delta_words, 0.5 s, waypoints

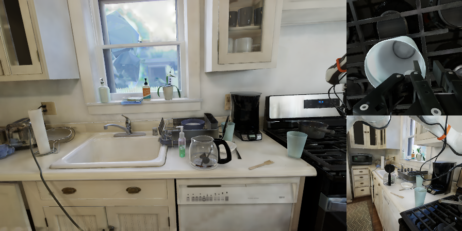R 980 288 908, 10 99 -5, -97 11 20, 25. Camera 453, -1 23 97, 100 4 0

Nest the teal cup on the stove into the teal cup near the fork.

R right 1 down 3 away 3 tipaway 2 tipright 1 open 1
